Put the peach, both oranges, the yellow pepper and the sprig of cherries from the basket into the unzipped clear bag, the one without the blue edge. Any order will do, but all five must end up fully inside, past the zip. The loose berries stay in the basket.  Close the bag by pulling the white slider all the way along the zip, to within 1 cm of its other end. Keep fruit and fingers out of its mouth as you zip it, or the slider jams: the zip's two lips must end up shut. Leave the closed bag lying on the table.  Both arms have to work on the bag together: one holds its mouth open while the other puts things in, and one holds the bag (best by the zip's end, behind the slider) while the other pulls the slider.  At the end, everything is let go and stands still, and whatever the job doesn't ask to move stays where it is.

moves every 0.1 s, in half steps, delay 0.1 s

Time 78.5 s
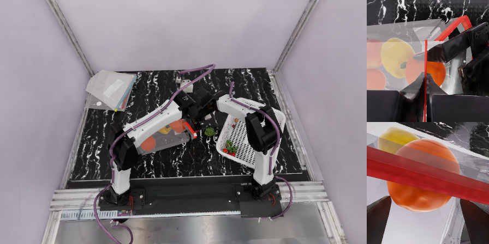C559 R492713370425564485540527413088 L498696378483569571599509514001

R526482505
R549466510
R565454514
R574438521
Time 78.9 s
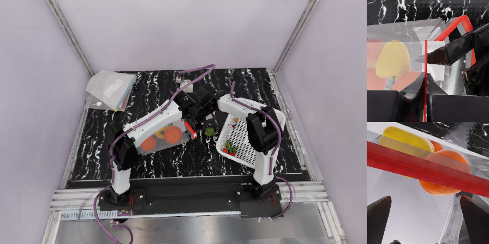C559 R497710370426565485541526413088 L498696378483569571599509514001

R572428521
R565428514498496504500
R560422505496494503500
R556418503494494503500
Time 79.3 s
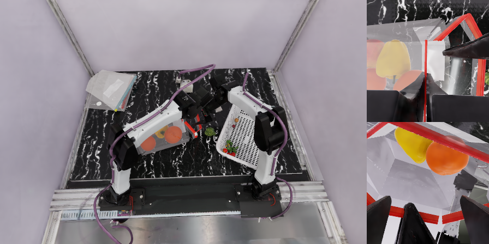C559 R506701376426566488540529413088 L498696378483569571599509514001

R554412503492494503500
R539440497490496503500
R551458496488496501500
R563474498487496494500
